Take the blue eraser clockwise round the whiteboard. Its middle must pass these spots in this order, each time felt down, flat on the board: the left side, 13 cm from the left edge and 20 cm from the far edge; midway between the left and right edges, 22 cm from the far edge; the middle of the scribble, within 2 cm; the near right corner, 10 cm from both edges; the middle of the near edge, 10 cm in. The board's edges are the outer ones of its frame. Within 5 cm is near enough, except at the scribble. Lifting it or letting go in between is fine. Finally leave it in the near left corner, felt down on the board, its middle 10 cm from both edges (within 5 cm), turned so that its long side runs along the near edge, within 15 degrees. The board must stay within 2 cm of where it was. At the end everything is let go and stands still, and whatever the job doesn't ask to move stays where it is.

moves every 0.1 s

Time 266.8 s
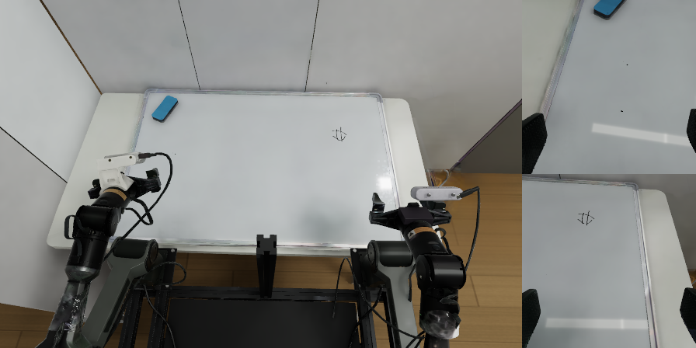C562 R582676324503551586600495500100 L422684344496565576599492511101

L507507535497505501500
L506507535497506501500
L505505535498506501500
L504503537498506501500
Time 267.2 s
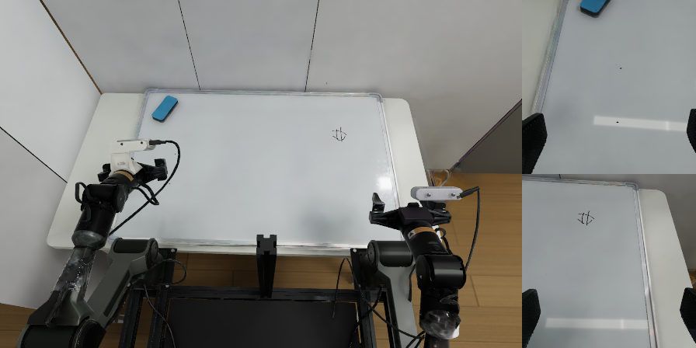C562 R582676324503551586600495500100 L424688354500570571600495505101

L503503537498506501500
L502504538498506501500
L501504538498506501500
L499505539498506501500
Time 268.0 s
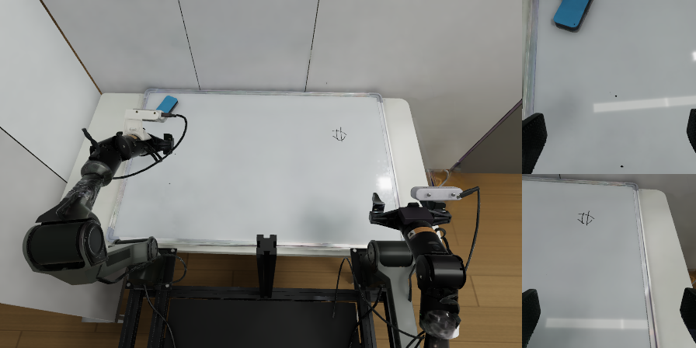C562 R582676324503551586600495500100 L425694377508578562599498490101

L492509543496507502500
L492511542495507501500
L491513541494508501500
L491514540493508501500
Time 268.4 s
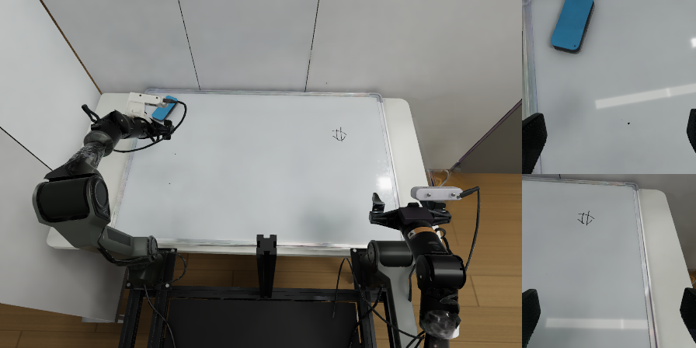C562 R582676324503551586600495500100 L422698392511581557598500481101

L491515539493508501500
L490514537493507501500
L490515535494507501500
L490515533494507501500
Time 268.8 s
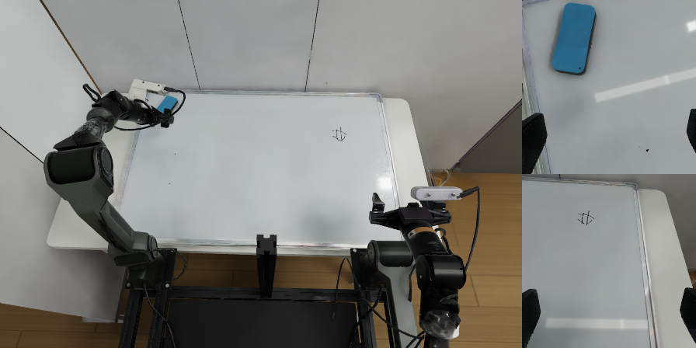C562 R582676324503551586600495500100 L419702405515585551596499473101

L489515532494508502500
L489515530494507502500
L489515529494507502500
L490515527494506502500
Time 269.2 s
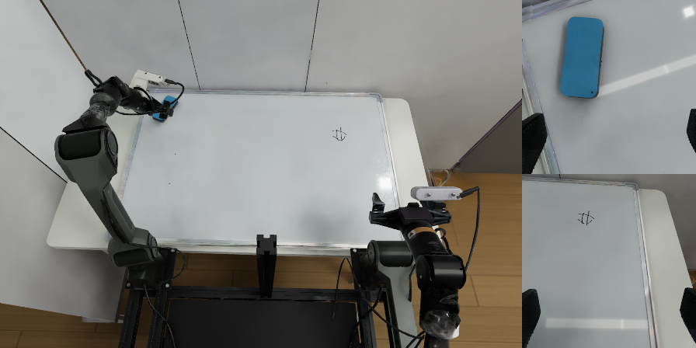C562 R582676324503551586600495500100 L416707416517588545594499466101

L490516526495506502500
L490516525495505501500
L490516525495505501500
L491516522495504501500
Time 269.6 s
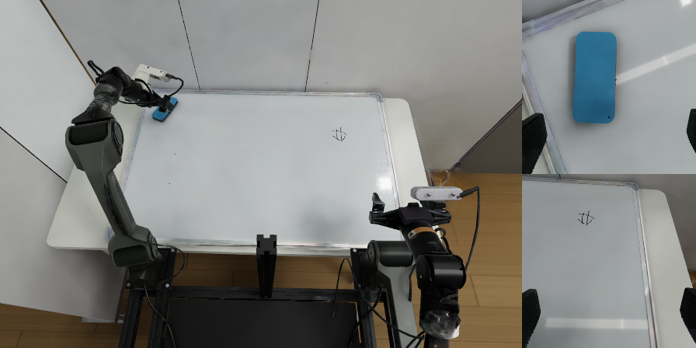C562 R582676324503551586600495500100 L414711424518589541592499462101

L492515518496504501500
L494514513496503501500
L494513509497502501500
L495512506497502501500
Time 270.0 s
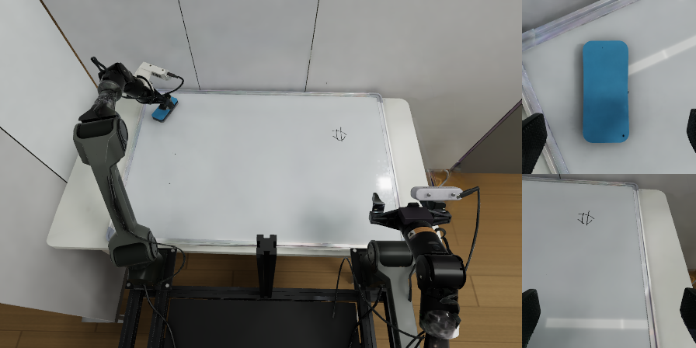C562 R582676324503551586600495500100 L413716430519591538591498458101

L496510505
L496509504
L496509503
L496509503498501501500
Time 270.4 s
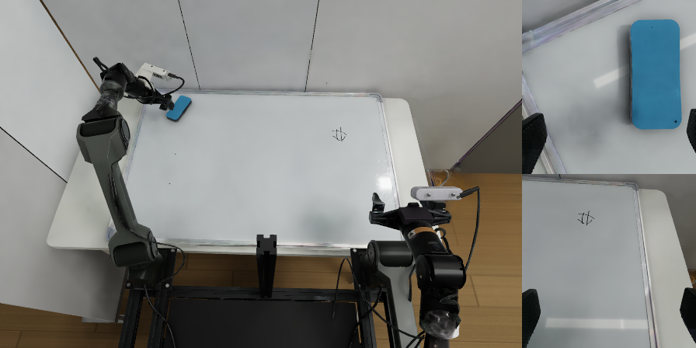C562 R582676324503551586600495500100 L412719432519591537591498458101

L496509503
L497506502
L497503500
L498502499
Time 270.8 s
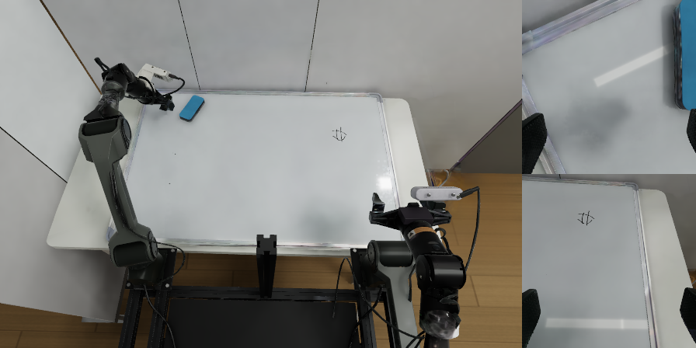C562 R582676324503551586600495500100 L412721433519592536590498457101

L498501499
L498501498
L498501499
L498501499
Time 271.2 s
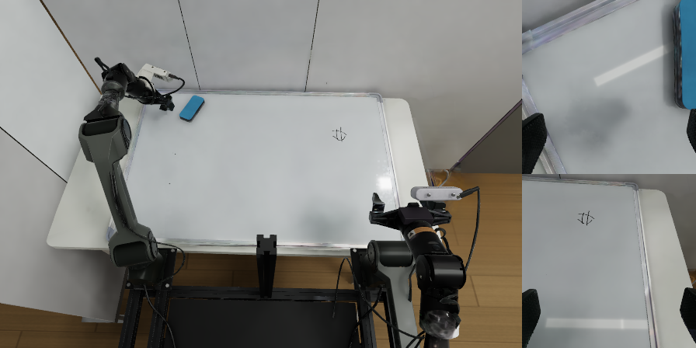C562 R582676324503551586600495500100 L412721433519592535590498457101

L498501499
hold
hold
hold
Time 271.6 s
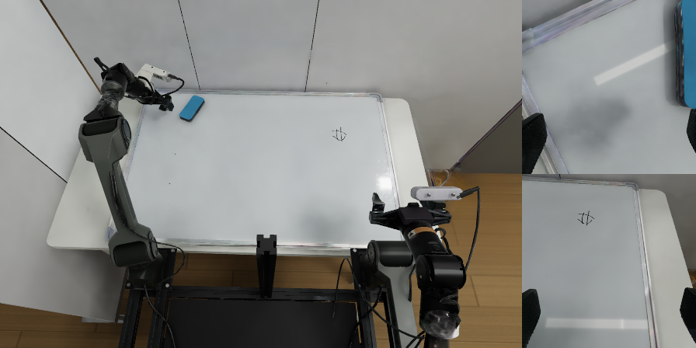C562 R582676324503551586600495500100 L411721433518592535590498457101

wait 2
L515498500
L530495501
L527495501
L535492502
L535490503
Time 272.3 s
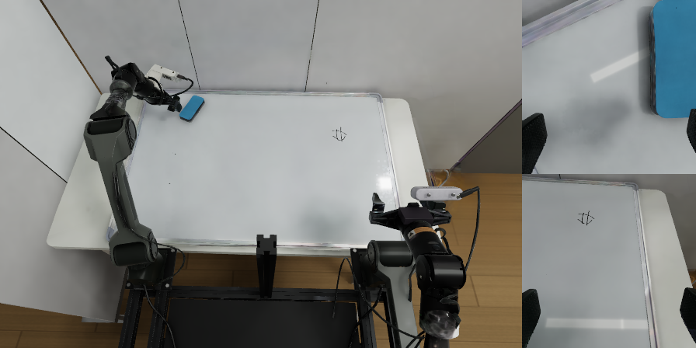C562 R582676324503551586600495500100 L420721432519593532590497456101

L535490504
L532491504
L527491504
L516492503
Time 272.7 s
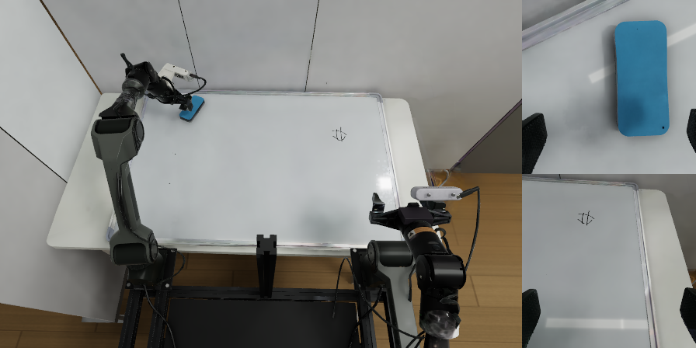C562 R582676324503551586600495500100 L429720432518593532590497456101

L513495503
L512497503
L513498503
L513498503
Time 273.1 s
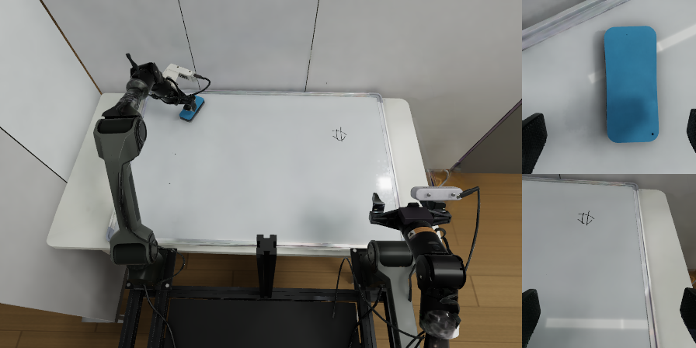C562 R582676324503551586600495500100 L432721432518593533590498457101

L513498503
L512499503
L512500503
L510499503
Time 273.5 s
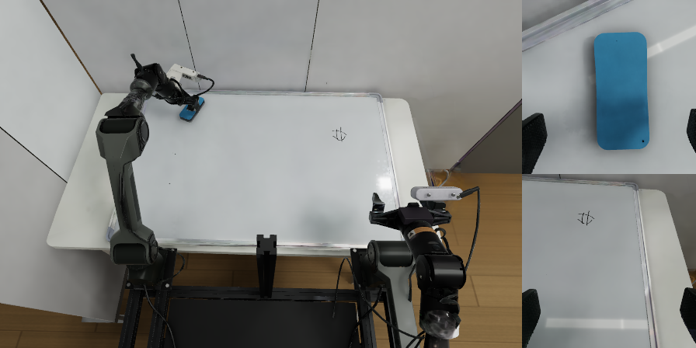C562 R582676324503551586600495500100 L434721432518593533590498457101

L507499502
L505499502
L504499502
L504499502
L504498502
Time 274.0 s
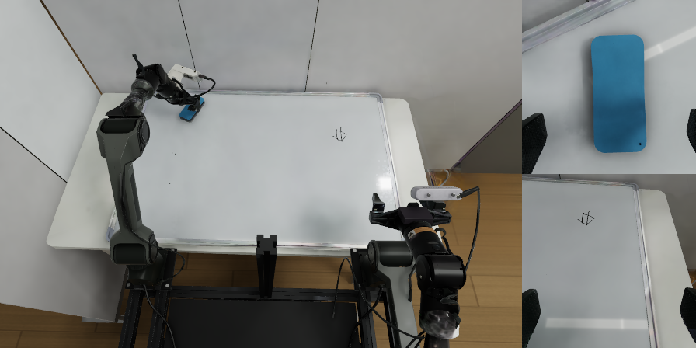C562 R582676324503551586600495500100 L435721433518592534590498457101

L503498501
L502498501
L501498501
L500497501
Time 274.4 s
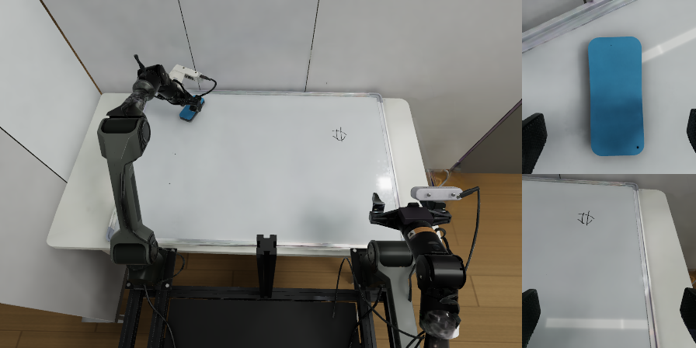C562 R582676324503551586600495500100 L436722433518592534590498457101

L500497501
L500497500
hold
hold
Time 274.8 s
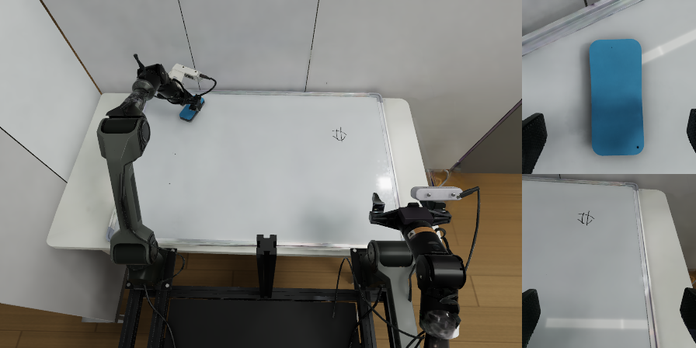C562 R582676324503551586600495500100 L436721433518592535590499457101

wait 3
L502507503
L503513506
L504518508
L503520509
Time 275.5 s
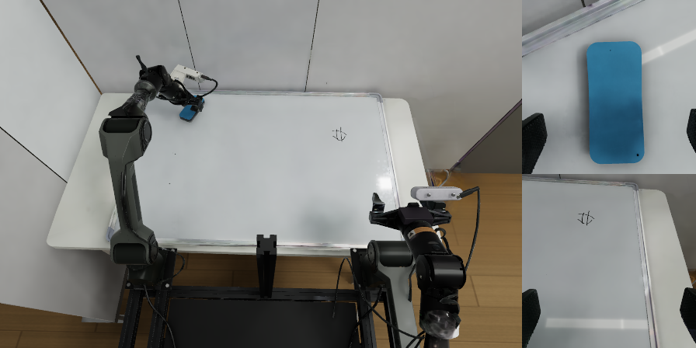C562 R582676324503551586600495500100 L437724434518592535590499457101

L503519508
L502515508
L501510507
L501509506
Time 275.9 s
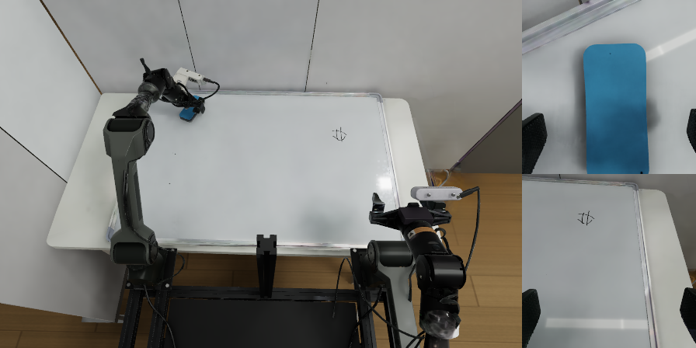C562 R582676324503551586600495500100 L437727435518592534590499457101

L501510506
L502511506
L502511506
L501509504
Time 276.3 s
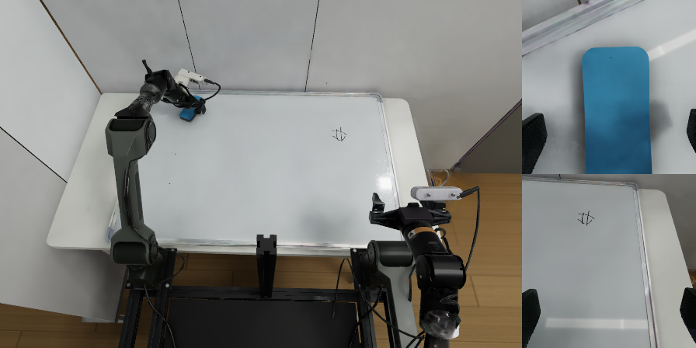C562 R582676324503551586600495500100 L438730436518592534590499457101

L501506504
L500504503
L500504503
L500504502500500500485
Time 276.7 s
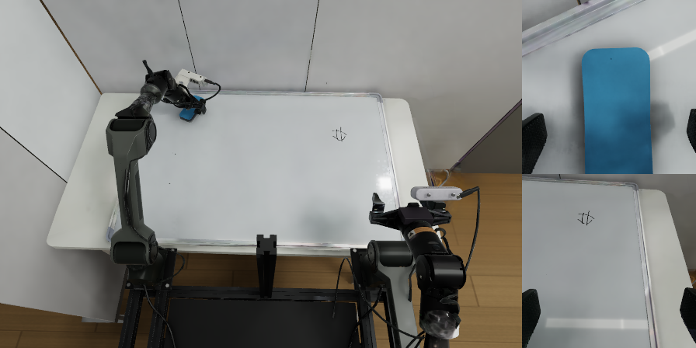C562 R582676324503551586600495500100 L438730437518592535590499457097

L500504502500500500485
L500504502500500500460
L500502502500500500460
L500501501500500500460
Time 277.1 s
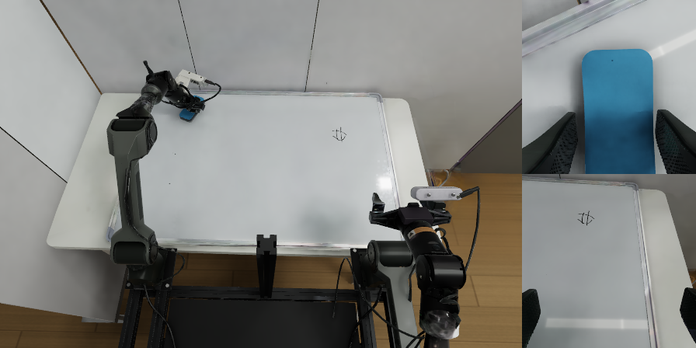C562 R582676324503551586600495500100 L438731437518592534590499457048

L500500500500500500460
L500500500500500500460
L500500500500500500460
L500500500500500500460
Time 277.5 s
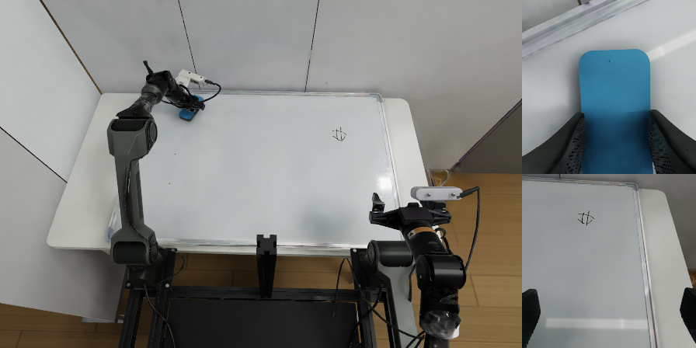C562 R582676324503551586600495500100 L438731437518592535590499457042

L496504494
L491507488500499500490
R500504509498500500500 L482507477500498500490
R500508518497500500500 L476507467499497499490
